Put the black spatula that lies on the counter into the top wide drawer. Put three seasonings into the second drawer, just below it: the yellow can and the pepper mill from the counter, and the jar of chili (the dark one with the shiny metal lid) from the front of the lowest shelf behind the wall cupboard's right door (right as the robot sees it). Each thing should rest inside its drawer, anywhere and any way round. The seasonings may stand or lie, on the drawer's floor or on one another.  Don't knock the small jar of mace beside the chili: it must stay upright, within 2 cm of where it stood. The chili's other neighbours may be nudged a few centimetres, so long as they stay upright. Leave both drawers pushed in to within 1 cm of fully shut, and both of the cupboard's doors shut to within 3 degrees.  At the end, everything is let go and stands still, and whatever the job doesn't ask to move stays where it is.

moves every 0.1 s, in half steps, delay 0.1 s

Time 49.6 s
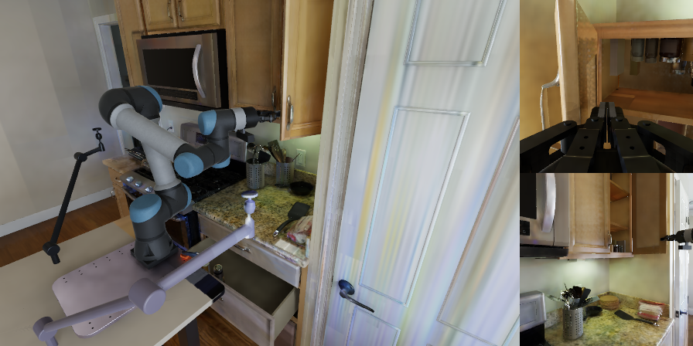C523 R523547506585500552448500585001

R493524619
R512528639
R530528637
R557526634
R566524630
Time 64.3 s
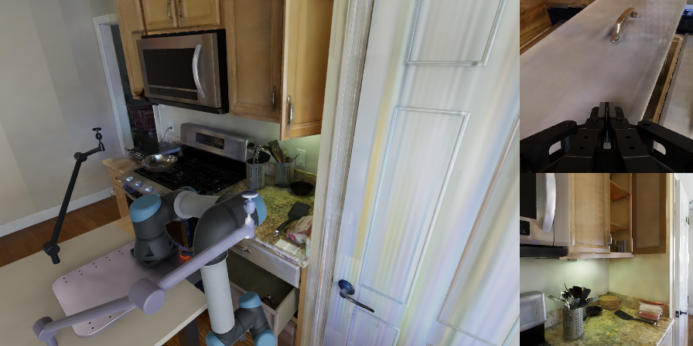C523 R489754468472540587473409533001

R567496586535494516499
R571496593539494517499
R569496592537494517499
R559498580533494514499
R552500567528496512499
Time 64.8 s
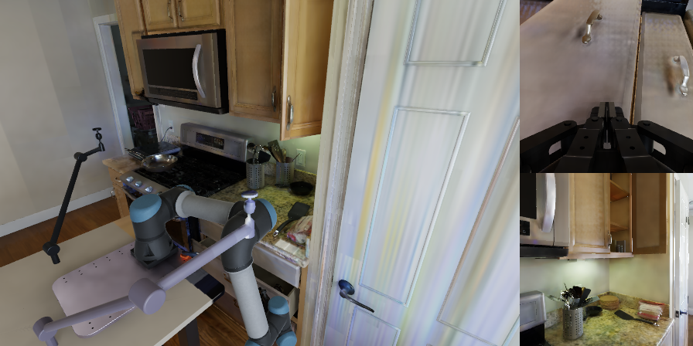C523 R504753487464511593485401505001

R535500549518498508499
R528500538514498507499
R519500526507498504499
R516502523
R508502515
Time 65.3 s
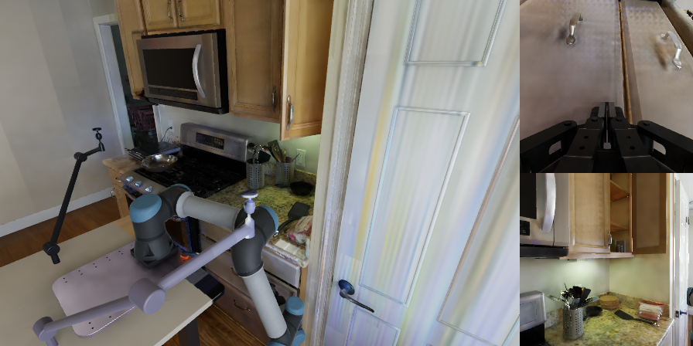C523 R512753497461497592490401492001

R504502507
hold
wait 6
R473482507501494510499
R447462511500486523499
R420424533501478527499
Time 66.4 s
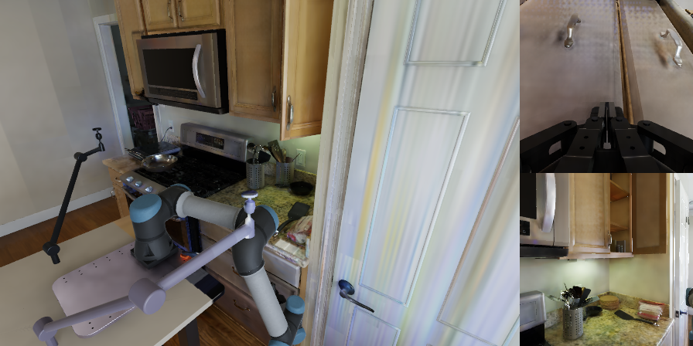C523 R508750499458494591497400492001

R416400550501474520499
R411384566503472514529
R418386566504472509529
R435408553504478507529
R452428539501484504517
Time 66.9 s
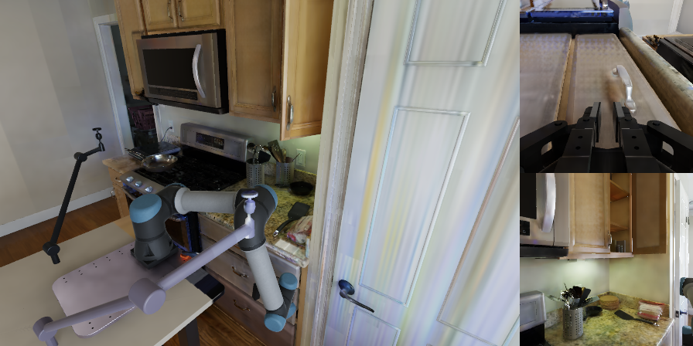C523 R489728512442485580511401490025

R478462518500492502505
R491480506
R502496500
hold
hold
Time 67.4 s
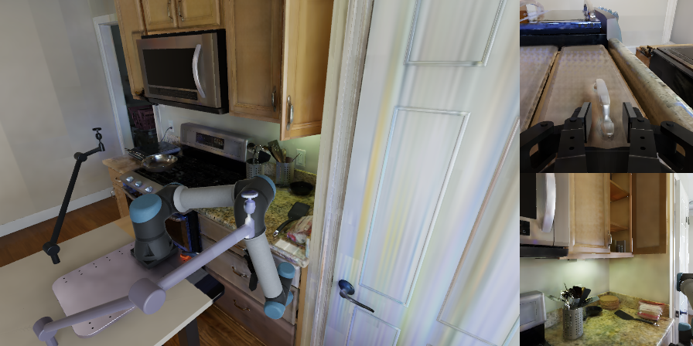C523 R486723515440484578513401490030

R501496498
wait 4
R491496513
R480494528
R477494531
R482494525
R491496513
R498498507
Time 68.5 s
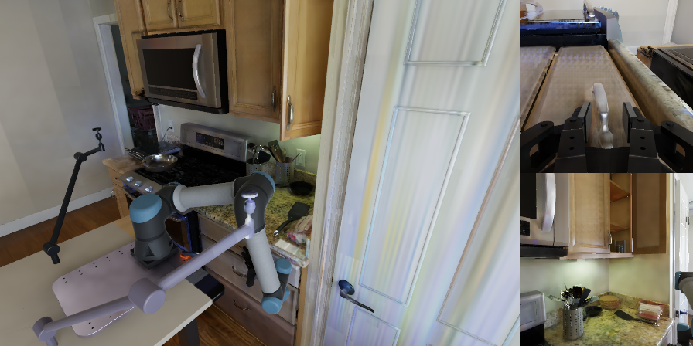C523 R482722520440484578513401490030

hold
hold
hold
hold
hold
hold
hold
hold
hold
R500502500
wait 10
R500500500500500500489
R500500500500500500489
R500500500500500500490
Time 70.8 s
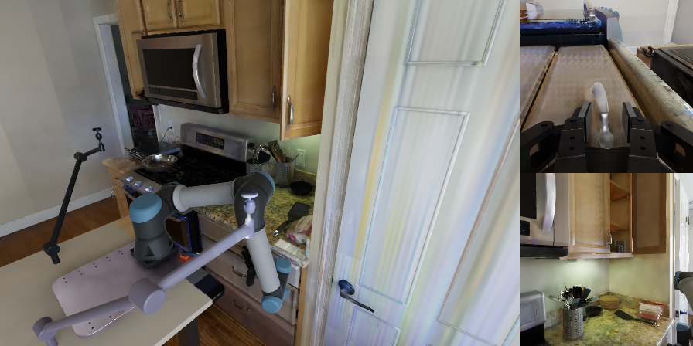C523 R482722520440484578512401490020

hold
R500500500500500500495
R500500500500500500494
R500500500500500500495
hold
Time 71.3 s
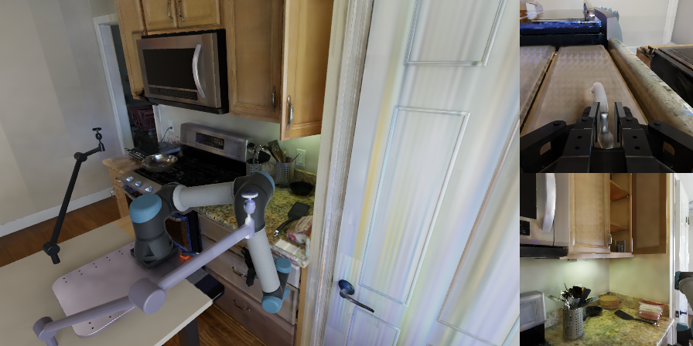C523 R482722520440484578513401490014

R500500498
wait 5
R485500483
R472500464
R455500443
R449500437
R446500431
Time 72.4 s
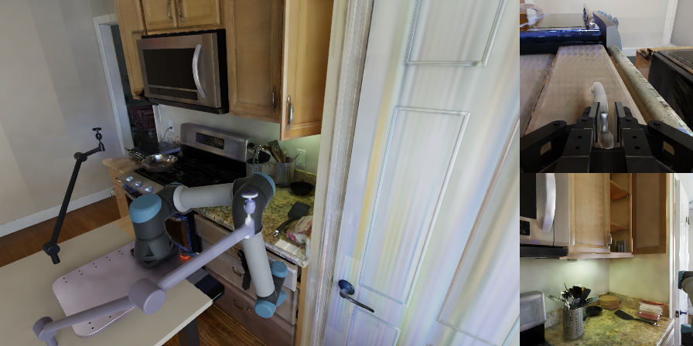C523 R477722513440484578513401490014

R443500430
R443500430
R443500430
R445500429
R443500430
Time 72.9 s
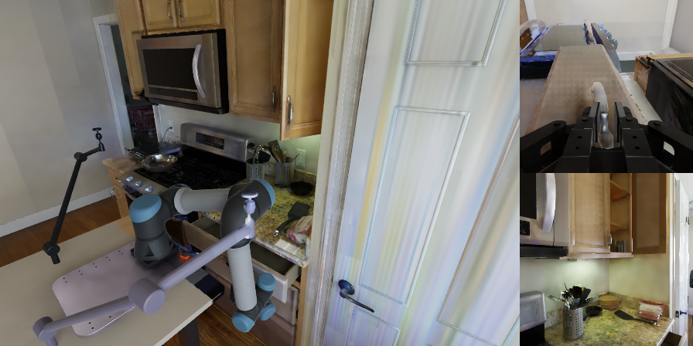C523 R464722497440484578513401490014

R446500431
R446500433
R455500445
R464500454
R482500476
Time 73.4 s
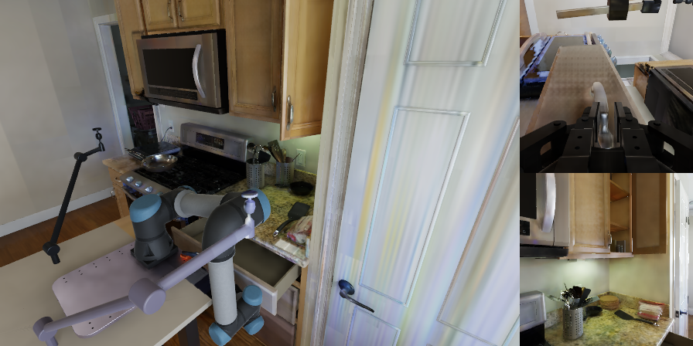C523 R453722483440484578513401490014

R491500488
hold
hold
R500500498498498500516
R500500498498498500516
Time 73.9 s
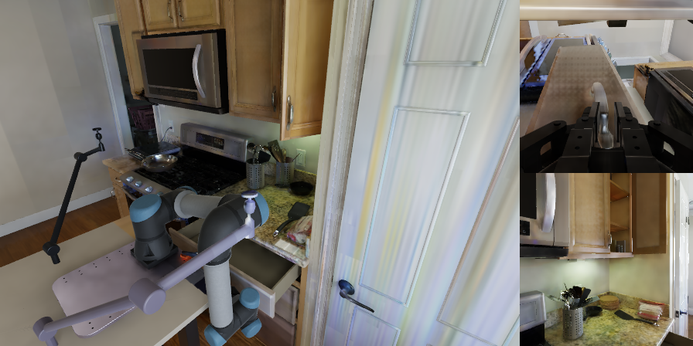C523 R451722481440484578513401490015

R500500498500500500515
hold
hold
hold
hold
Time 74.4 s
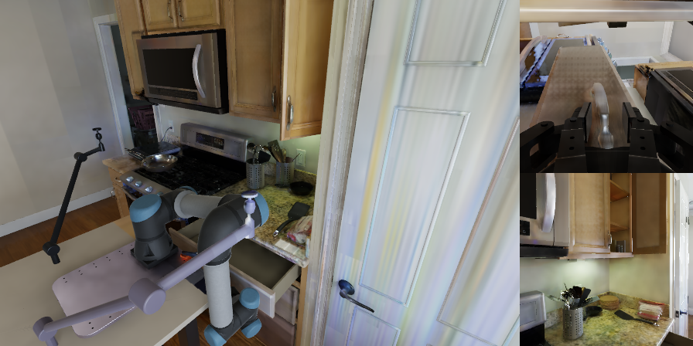C523 R451722481440484578513401490030

R516498482498498500500
R530496462498496500500
R541476442497486505500
R540454438496478509500
R544430446481476507500
R548422453467480498500
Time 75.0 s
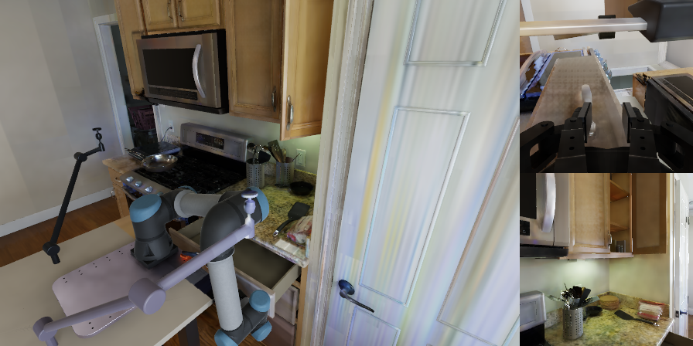C523 R458717471433484573517402494030

R546424476447492485500
R541434492438500474500
R538444513433508463500
R538448521434508461500
R546450544441506453500
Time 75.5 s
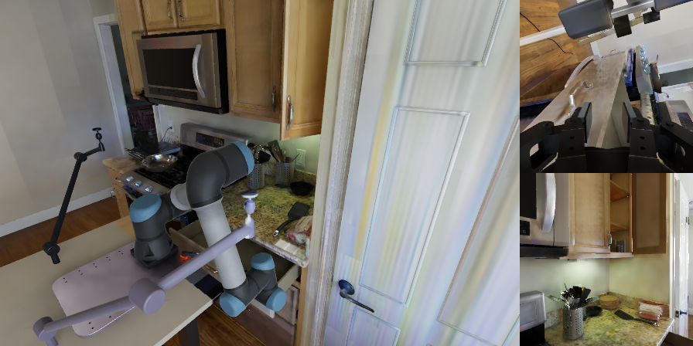C523 R468702468432526569501407537030

R556450558448502451500
R571450585461492444500
R579452600469486444500
R583454615480478443516
R583456617486476446516
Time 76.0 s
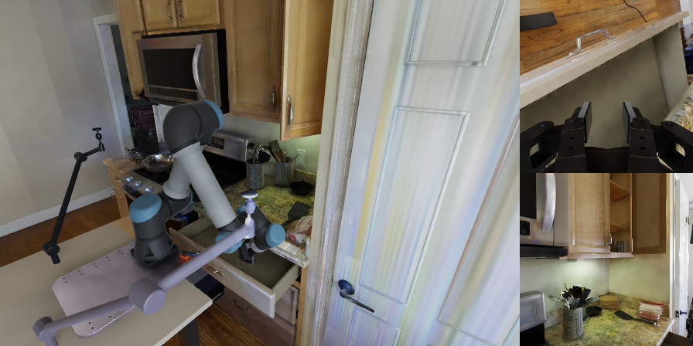C523 R484690487454575548461435565030

R586460619489476447516
R589462618489478447500
R596466612487482450500
R601468607486484452500
R611472598484488454500
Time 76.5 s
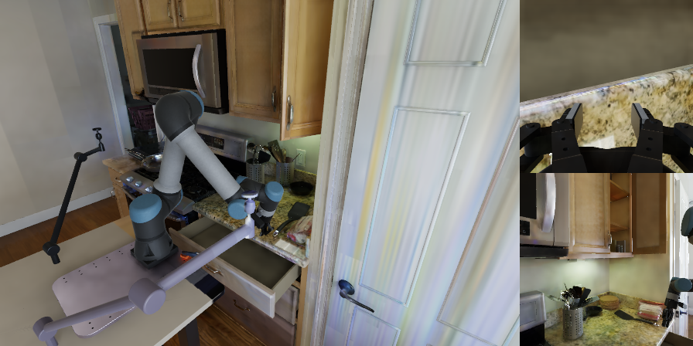C523 R503683510480591535431461561046

R617476594485490456500
R620482585486494460500
R617486578487496464500
R593490559489498472500
R571494544493498479500
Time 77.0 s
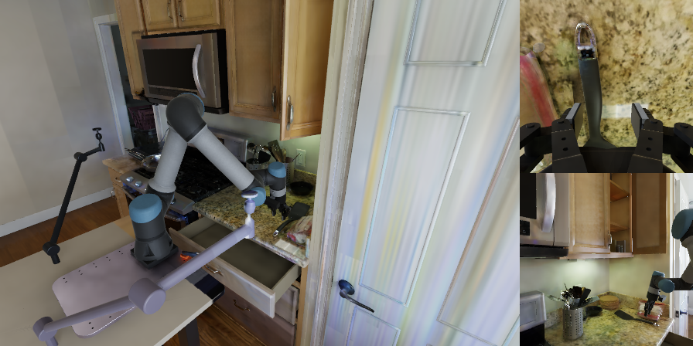C523 R532677531511597522420495560046

R534498522496500491500
R515502511
hold
hold
hold
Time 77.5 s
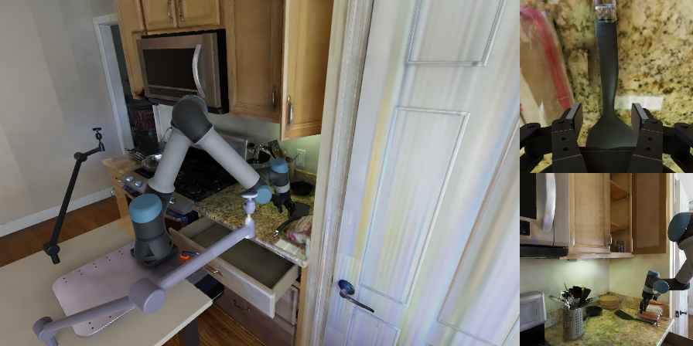C523 R536677534515597520420500560046

R502528508
R503554512
R506568515500498500500
R505562513
R505554511500498500494
R507550511500500500494
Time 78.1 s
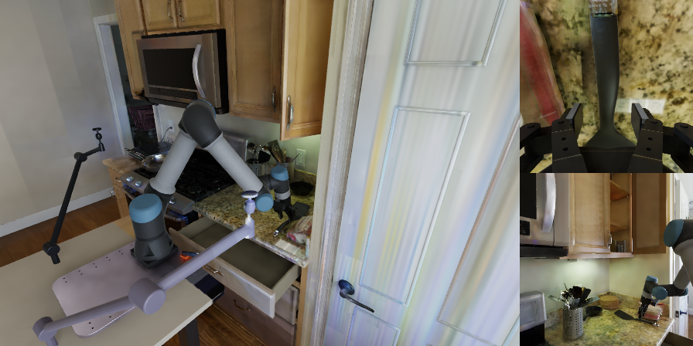C523 R537689536515597521419500559046

R506530507500500500494
R503514503
hold
hold
R500500500500500500460
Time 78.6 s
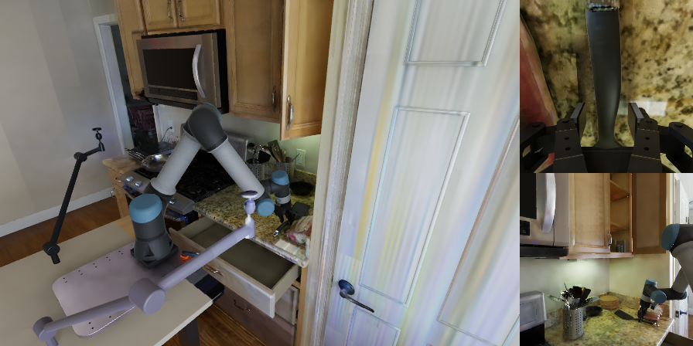C523 R538693537515597521419500559040

R500500500500500500460
R500500500500500500461
R500500500500500500475
R498500500500500500480
R498500500500500500480
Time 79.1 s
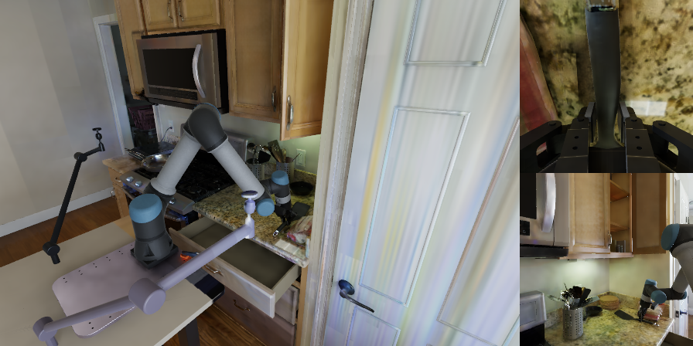C523 R538693537515597521419500559020

R500500500500500500480
hold
R497474497
R495446495500498500490
R483434484500488500490
R475442473500478500490
R453466452500458500490
R439482439502442500490
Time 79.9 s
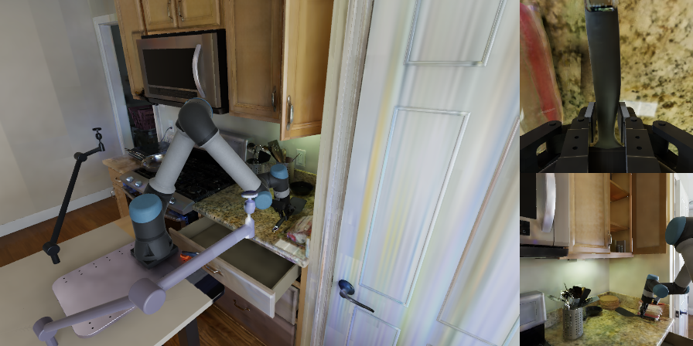C523 R534683534513597522414500551020

R423496423502428500490
R417500418502422500490
R413502415500420498490
R413502415500420498490
R413502415500420500490
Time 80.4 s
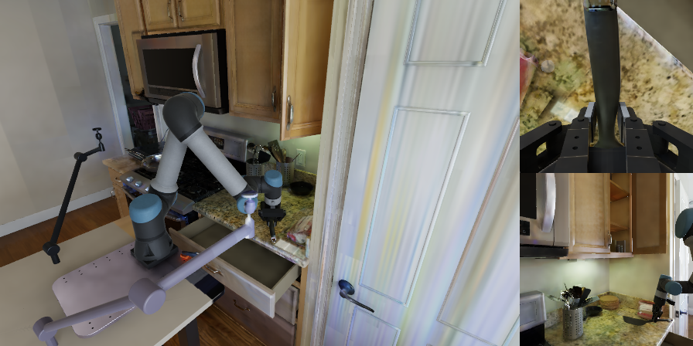C523 R516683517498597526400499495020

R414504414500420500490
R415508416500420500490
R415510416500422498490
R429526429500434500490
R442542440500448500490
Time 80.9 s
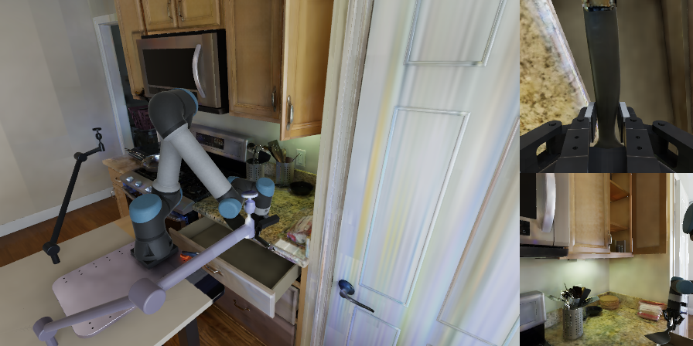C523 R494686497482597519426499433020

R464572462500468500490
R475590475500478500490
R489592490500492500490
R495578495
R499544496
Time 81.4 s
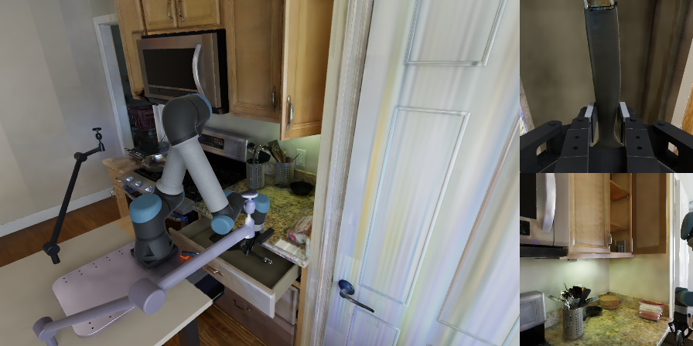C523 R489704492480597515438499422020

R500518498
hold
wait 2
R500530498
R500562498
R500598498
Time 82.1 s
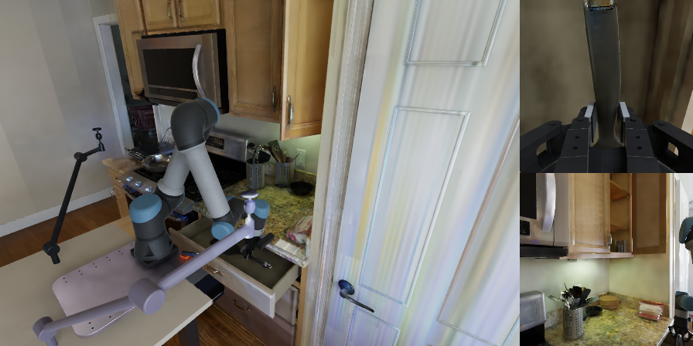C523 R489711492480597515438499422020

R500608498
R500600498
R500584500
R502558500
R502542500
